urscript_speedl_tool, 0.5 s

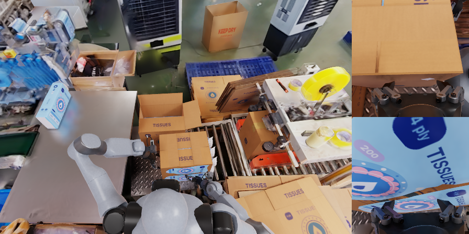R 93 1475 484, -44 73 53, 88 47 7, 90. L -130 1353 541, 40 91 3, 9 0 -100, 90. Camera 1619, -1 82 57, 100 1 0

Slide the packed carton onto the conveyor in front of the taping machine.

speedl(in_tool([0.027, 0.018, 0.006, -0.01, -0.01, -0.01]), a=5) # right
rq_move(0) # right
speedl(in_tool([0.018, -0.022, 0.009, 0.01, 0.00, -0.02]), a=5) # left
rq_move(0) # left
